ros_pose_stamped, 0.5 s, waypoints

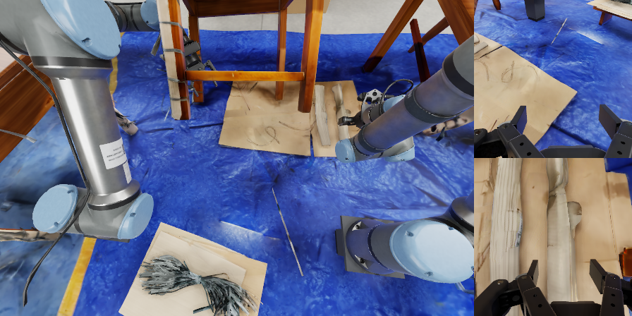R 498 -463 69, 41 -1 -91, 0 -100 1, 66. L 533 172 196, -63 -52 -58, -64 77 0, 87. Camera -12 -47 812, 37 9 -92, 11 -99 -5
right_pose: {position: {x: 0.4983, y: -0.4625, z: 0.0685}, orientation: {x: 0.977, y: 0.001, z: 0.212, w: 0.004}}
right_gripper: {position: 0.0661}
left_pose: {position: {x: 0.5330, y: 0.1722, z: 0.1960}, orientation: {x: 0.303, y: -0.836, z: 0.154, w: 0.431}}
left_gripper: {position: 0.0874}

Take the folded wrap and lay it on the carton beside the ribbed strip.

right_pose: {position: {x: 0.4833, y: -0.4613, z: 0.1563}, orientation: {x: 0.977, y: 0.000, z: 0.212, w: 0.004}}
right_gripper: {position: 0.0660}
left_pose: {position: {x: 0.5328, y: 0.1722, z: 0.1959}, orientation: {x: 0.302, y: -0.837, z: 0.154, w: 0.430}}
left_gripper: {position: 0.0872}
